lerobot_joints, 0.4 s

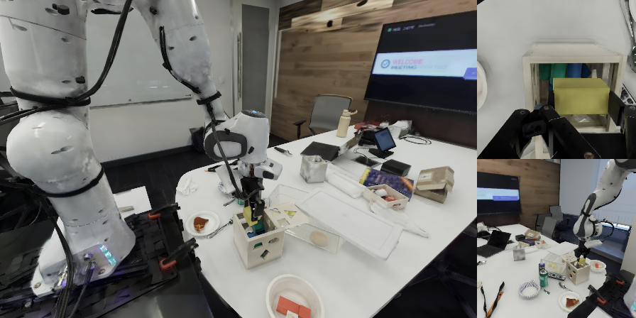R joints 5 15 -15 -149 14 163 -14, 424 -96 190, 0 1 -100, 18 98 1, 60. Camera 126 -511 649, 46 77 -44, 86 -52 0
{"j1.pos": 4.6, "j2.pos": 14.7, "j3.pos": -15.3, "j4.pos": -149.0, "j5.pos": 14.4, "j6.pos": 162.7, "j7.pos": -14.5, "grip.pos": 68}

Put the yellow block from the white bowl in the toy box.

{"j1.pos": 1.4, "j2.pos": 20.9, "j3.pos": -10.9, "j4.pos": -147.2, "j5.pos": 19.9, "j6.pos": 167.0, "j7.pos": -18.7, "grip.pos": 22}
